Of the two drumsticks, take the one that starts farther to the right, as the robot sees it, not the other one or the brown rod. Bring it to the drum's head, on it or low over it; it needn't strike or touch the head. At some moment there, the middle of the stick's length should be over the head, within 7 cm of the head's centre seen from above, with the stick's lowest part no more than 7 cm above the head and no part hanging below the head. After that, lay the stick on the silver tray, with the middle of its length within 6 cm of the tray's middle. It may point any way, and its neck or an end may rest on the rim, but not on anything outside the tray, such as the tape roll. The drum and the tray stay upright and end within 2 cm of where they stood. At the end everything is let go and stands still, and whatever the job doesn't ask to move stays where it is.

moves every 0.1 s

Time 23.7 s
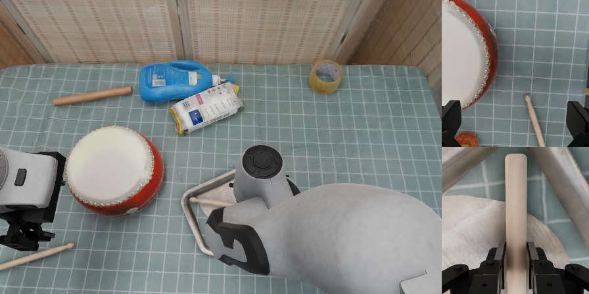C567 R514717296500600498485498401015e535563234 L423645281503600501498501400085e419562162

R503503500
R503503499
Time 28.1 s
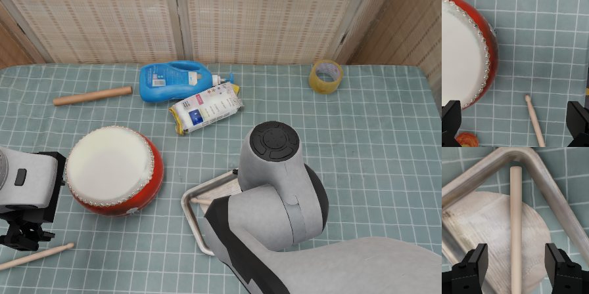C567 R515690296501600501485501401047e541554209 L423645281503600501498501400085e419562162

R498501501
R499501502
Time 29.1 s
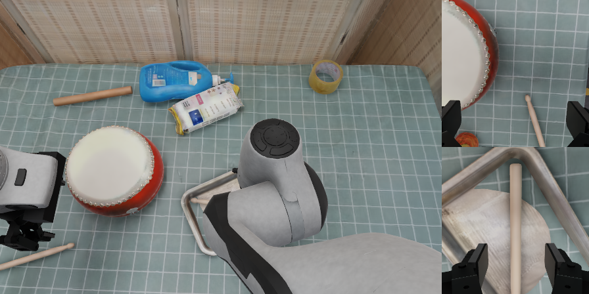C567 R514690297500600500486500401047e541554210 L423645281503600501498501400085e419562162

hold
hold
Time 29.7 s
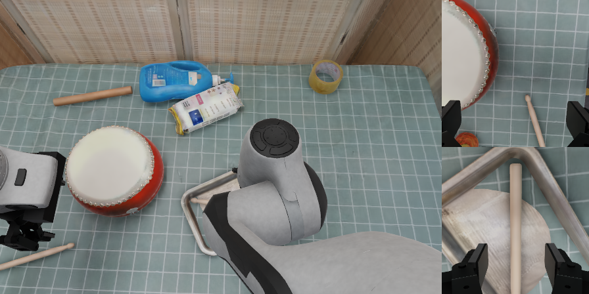C567 R514690297500600500486500401047e541554210 L423645281503600501498501400085e419562162

hold
hold
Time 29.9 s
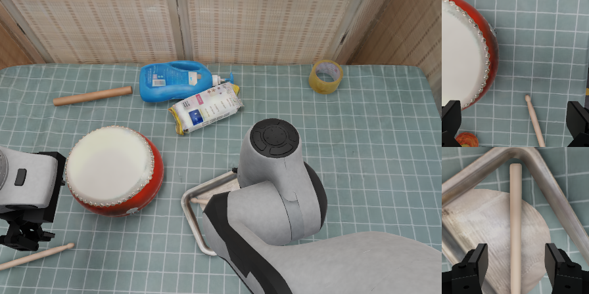C567 R514690297500600500486500401047e541554210 L423645281503600501498501400085e419562162

hold
hold
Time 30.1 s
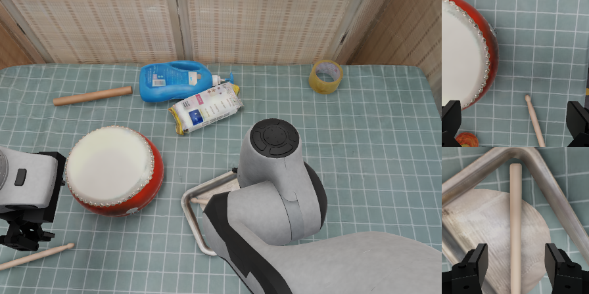C567 R514690297500600500486500401047e541554210 L423645281503600501498501400085e419562162

hold
hold
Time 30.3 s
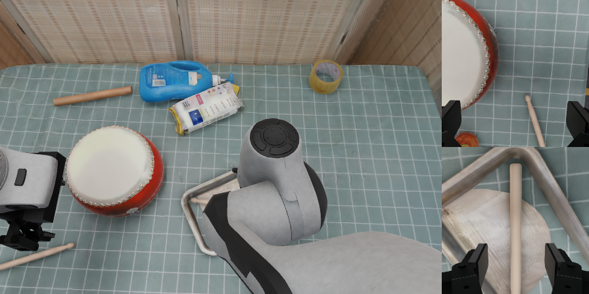C567 R514690297500600500486500401047e541554210 L423645281503600501498501400085e419562162

done
